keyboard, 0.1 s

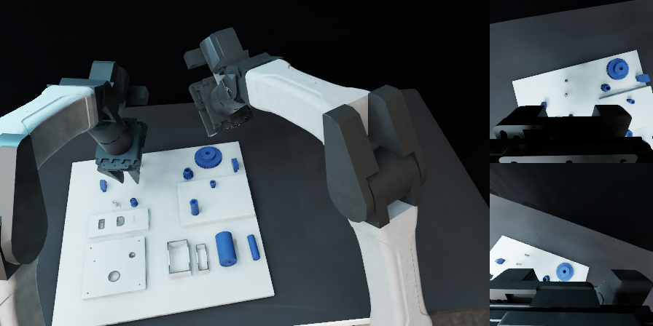R -48 593 601, -32 76 56, 87 0 49, 46. L -229 634 500, 4 94 34, 100 -1 -7, 28. Camera 707, 0 76 65, 100 0 0

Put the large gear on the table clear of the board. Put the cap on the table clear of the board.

R> a4 f3 w1 L> x1
